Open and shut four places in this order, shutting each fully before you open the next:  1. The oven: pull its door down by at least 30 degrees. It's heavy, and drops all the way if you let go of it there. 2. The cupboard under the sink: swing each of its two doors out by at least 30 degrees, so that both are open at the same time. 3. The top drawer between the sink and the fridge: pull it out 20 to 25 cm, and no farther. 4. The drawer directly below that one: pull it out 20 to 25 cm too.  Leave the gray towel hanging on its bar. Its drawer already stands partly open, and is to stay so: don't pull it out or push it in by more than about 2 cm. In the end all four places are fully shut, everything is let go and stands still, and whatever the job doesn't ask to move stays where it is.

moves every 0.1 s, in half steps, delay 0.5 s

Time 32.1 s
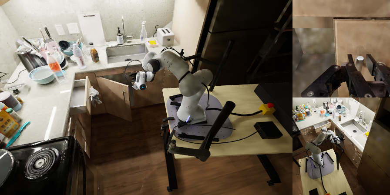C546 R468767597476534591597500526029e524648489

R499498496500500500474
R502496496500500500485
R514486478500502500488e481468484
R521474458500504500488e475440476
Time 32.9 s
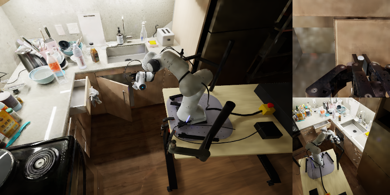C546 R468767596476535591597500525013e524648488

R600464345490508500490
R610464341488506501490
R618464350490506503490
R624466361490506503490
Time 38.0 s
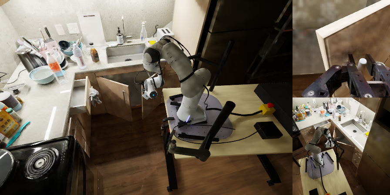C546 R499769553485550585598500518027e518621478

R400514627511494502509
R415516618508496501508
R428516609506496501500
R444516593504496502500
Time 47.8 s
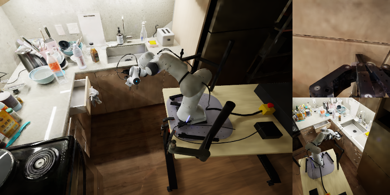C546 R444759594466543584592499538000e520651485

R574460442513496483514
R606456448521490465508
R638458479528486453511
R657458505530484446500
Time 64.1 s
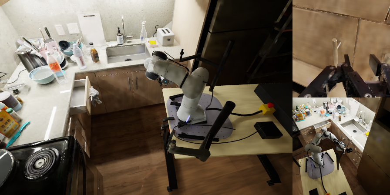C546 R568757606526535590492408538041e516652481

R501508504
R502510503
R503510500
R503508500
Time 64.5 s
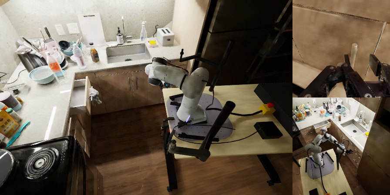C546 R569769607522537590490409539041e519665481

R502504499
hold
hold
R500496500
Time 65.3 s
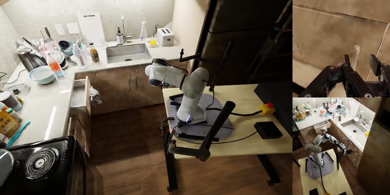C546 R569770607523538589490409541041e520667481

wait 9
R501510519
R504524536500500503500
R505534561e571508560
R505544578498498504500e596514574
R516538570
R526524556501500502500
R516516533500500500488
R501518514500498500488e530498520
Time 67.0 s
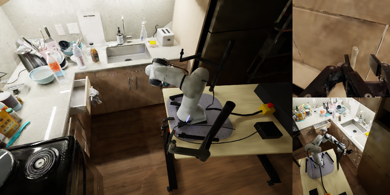C546 R569770610524538590490409541041e522667483

R488522501498498501492e518498511
R487518499
R491510504
R495508504
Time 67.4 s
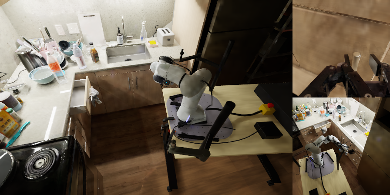C546 R573773619524538589491409541040e531667490

R498508504
R501508502
R501504502
hold
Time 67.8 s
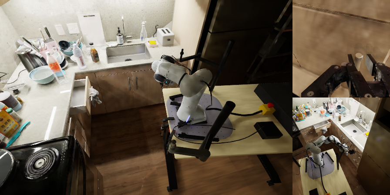C546 R572774619524539589490410542029e534667492

R497500500500498500471
R498500497500498500471
R496500495500498500474
R498500494500498500485e511470515
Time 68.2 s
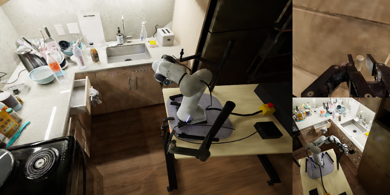C546 R572775620524539589491409542030e535667493

R508500470493502500488e501450514
R518502443486506498488
R522500425480510497488
R524496414476510495490e476424500
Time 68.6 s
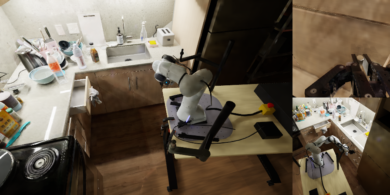C546 R572775620524538589491409541016e535667493

R529496397469508491490e472416496
R533496382465508489490
R537498364456508487490
R541498349452508488490
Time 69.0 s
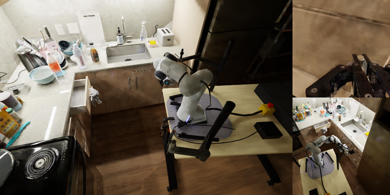C546 R572775619523539589491410542013e536663495

R542500336448506486490
R541500329446506487490
R542500326445506486490
R541498325447508484490
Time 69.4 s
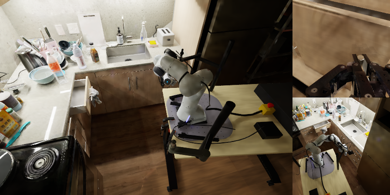C546 R574775610525547584488415551013e534655495

R541498329447508484490
R543496335449508485490e492442489
R539496350455510486490e497452492
R537496364459510488490
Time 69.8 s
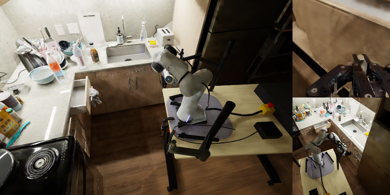C546 R578776594528562573483428567013e531646494

R532498388467510492490
R528498406473510493490
R524498424478510494490
R522498435482508496490
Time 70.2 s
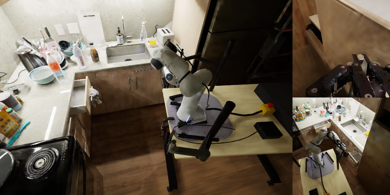C546 R582776576534574558479445581013e530639493

R518498447485508496490e499490498
R518498453488508497490
R509496479493506497514
R501494504500502500514
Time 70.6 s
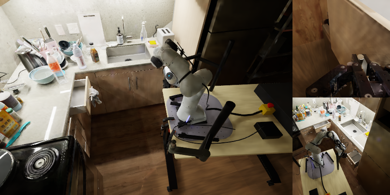C546 R585776565537579548478457588013e530636493

R501494504500502500514
R504494505500504500505
R511492502
R511492502
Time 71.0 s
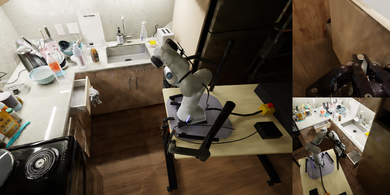C546 R585776563538580546477460589013e530635493

R511492502
R511492502500506500500
R511492502
R511492502
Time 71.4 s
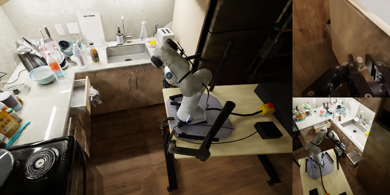C546 R584776563538580546476460589027e530635493

R510492503
R506494501
hold
hold
hold
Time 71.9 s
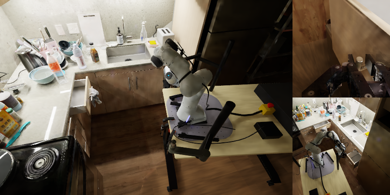C546 R584776563538580546477460589027e530635493

R499504496
R499504496
R499504496
R499504496
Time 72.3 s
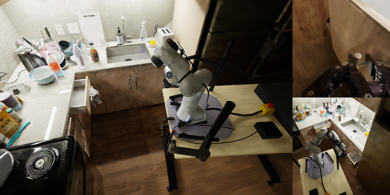C546 R586775564539580546478460589027e531635493

R499504496
R499504496
R500504497
R500504497
R500502497
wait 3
R497502492500500497500
R491502487501502494500
R479504485
R471502487
R465504496504498495500
R462504505505498496500
R470502527510500497500
R476500545516500498500
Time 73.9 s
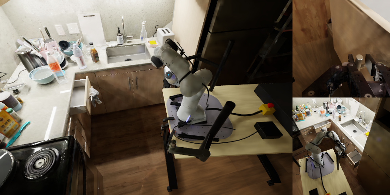C546 R584776563539581544480460590027e530635492

R477496574524498500500
R472490604530496500500
R468486630540494501500
R465484646547492500500
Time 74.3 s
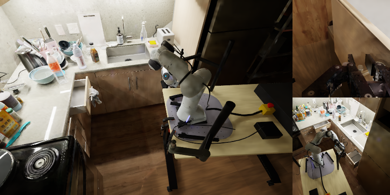C546 R578778561539580545478460589027e525638489

R461482654549486496500
R460480655547482490500
R458478654545478484500
R456476651543476481500e494584482
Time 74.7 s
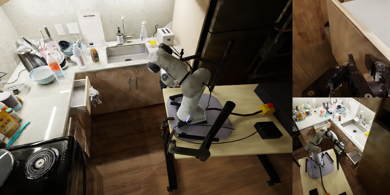C546 R576779566540578549479456587027e522642487

R456484643538476480500e510572497
R457490635534480483500
R460490628531484482500
R459488624531484482500e547538530
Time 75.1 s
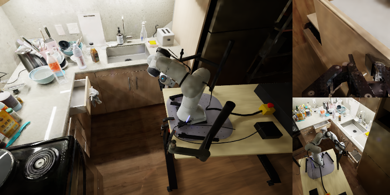C546 R573778582539568562477442578027e521650486

R460486615531488485500e553526536
R462484607532494489500
R465478592528498494500
R467474581526498498500
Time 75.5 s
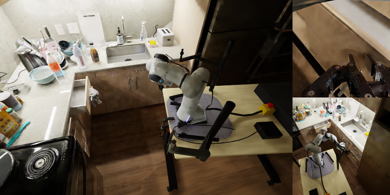C546 R569778598539554574467433566027e522660485

R471474566522496499500e539504526
R474476556519496499500e539498526
R479480545513496498500
R481478539509496499500
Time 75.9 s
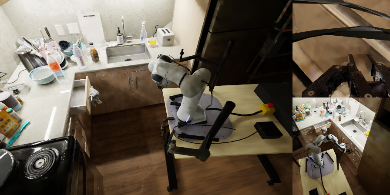C546 R565778610540542581460428557027e527664489

R480476534508496497500
R481474531508496497500
R481474529508496497500e523482518
R483472527508496497500e524478520
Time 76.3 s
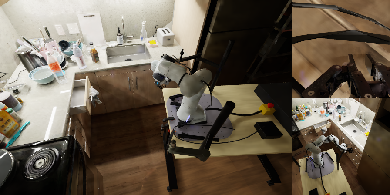C546 R564777617541536584461424552027e532665492

R483470527508496497500
R483468527506496498500
R480466530508496497500
R478464531509496496500
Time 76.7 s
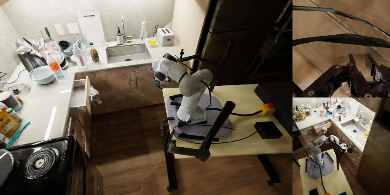C546 R563777620541536584461424552027e536665494

R478464531509496496500e517484513
R477462534509494496500e518482514
R477462534510494497500
R476462535509494499500
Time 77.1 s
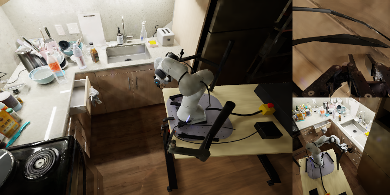C546 R563777620541537583461424553027e538664496

R476460535510494497500
R475458538511494495500
R482460503509496496500
R490460470509498496500e473444497
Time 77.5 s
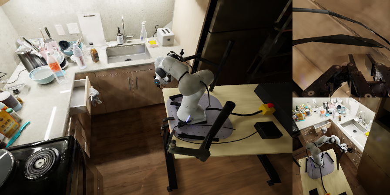C546 R563777620542537583461425553027e539663497

R486454446508500497500e459424491
R480454425
R468448405511506512517
R457442390518510524517
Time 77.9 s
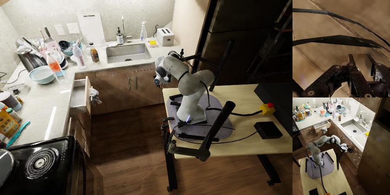C546 R563777620542537583462425554027e540661497

R448438384527514540529
R445436384531518549520
R451438392532518551526
R460442401534518550516
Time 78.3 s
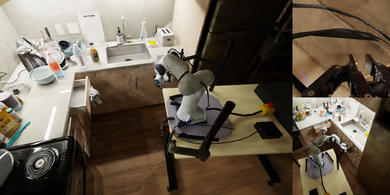C546 R563775615543536583462424553028e537656497

R473460438529516543524
R480478470525512538517
R494484495518506524513
R503486508514502512505
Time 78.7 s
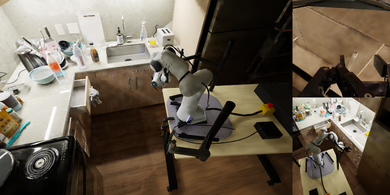C546 R555770601543536583482414547058e529645492

R505486506510500507500
R500486507511498505500
R495486506510498503500
R492486506510496503500
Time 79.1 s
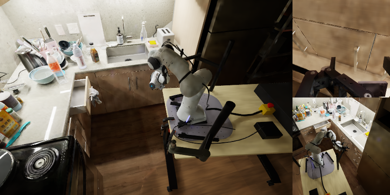C546 R550767593543536583503408539084e525638489

R491486504508496504500
R491486504508496504500
R494488502507498503500
R497490500
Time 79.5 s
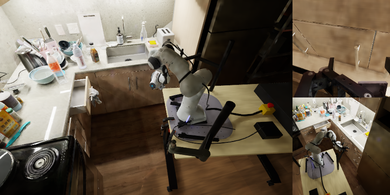C546 R552767593543536583508407536089e525638489

R500494497
R504496495
R504498495
R505498496
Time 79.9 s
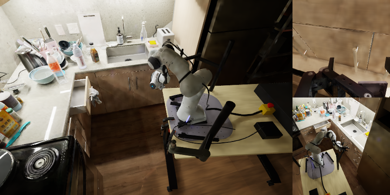C546 R551767594542535584509406534089e525638489

hold
hold
hold
hold
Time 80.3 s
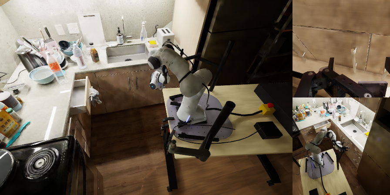C546 R550766594541533585509406533089e525638489

hold
hold
hold
hold
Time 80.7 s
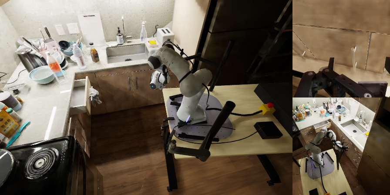C546 R551765594541534585509406533089e525637489

hold
hold
hold
hold
